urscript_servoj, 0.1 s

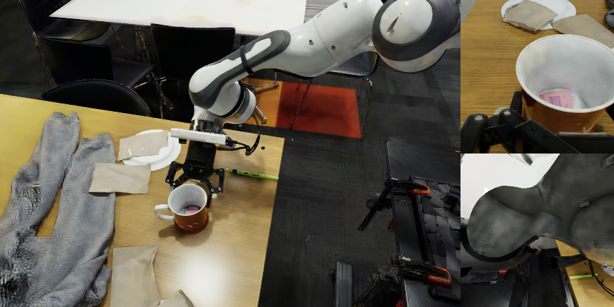R joints -36 80 34 -65 22 112 53, 674 33 51, -4 87 -49, 100 4 -1, 88. Camera 471 423 683, 17 -67 -72, -97 -25 0
servoj([-0.6315, 1.3960, 0.5849, -1.1389, 0.3825, 1.9591, 0.9188])
rq_move(0)

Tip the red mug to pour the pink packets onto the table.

servoj([-0.6382, 1.3790, 0.5877, -1.1890, 0.3905, 2.0071, 0.9088])
